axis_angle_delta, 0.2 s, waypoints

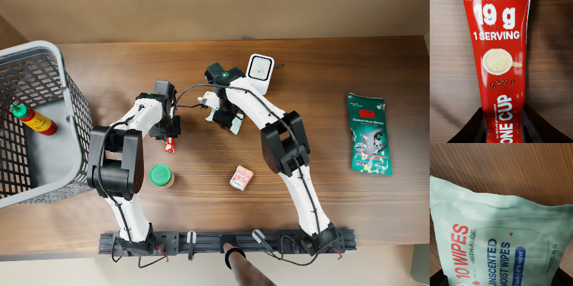R 417 -11 17, -2 -1 -100, 90 -44 -2, 65. L 358 196 13, 0 0 -100, 5 -100 0, 27. Camera 37 37 912, 31 0 -95, -1 -100 0

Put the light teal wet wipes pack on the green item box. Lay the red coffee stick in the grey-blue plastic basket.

right position: 0.2 0.1 1.0; rotation: 0.97 0.14 -0.21 0.4; gripper: 6.3
left position: -0.1 0.1 0.9; rotation: 0.42 0.90 -0.07 1.3; gripper: 2.5
